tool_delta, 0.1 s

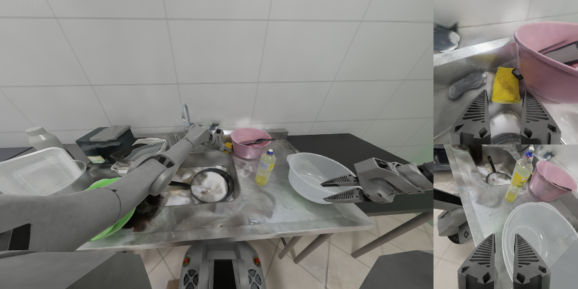R 453 443 312, -38 84 39, 39 -24 89, 56. L 54 538 754, 37 69 62, 86 0 -51, 100. Base. Camera 718, 0 55 84, 100 1 0

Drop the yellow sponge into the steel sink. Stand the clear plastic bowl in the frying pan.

R501500515500500500497 L501500507500500500499 B500500500
